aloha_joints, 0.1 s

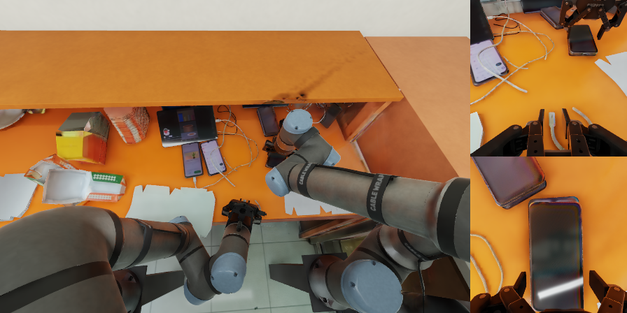R joints -56 -100 -131 -33 82 55, 469 -243 29, 17 -6 -98, -38 -93 0, 87. L joints -148 -116 -142 28 118 -30, 264 -75 51, 71 -23 -67, -31 -95 0, 28. Camera 71 -7 759, 48 -5 -87, -6 -100 3
[-2.576, -2.022, -2.471, 0.483, 2.064, -0.516, 0.32, -0.979, -1.747, -2.282, -0.580, 1.425, 0.965, 0.99]

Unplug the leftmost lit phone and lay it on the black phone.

[-2.581, -1.997, -2.477, 0.462, 2.068, -0.520, 0.32, -0.942, -1.707, -2.305, -0.579, 1.374, 0.997, 1.00]
